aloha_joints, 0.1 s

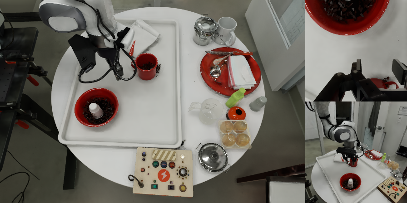R joints 12 33 -10 -129 5 163 -26, 532 4 123, 3 -6 -100, -44 90 -7, 50. Camera 643 -440 741, 2 45 -89, 100 -7 -1
[0.213, 0.568, -0.170, -2.260, 0.084, 2.837, -0.461, 0.60]

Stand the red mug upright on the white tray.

[0.348, 0.650, -0.240, -2.097, 0.090, 2.719, -0.233, 0.60]
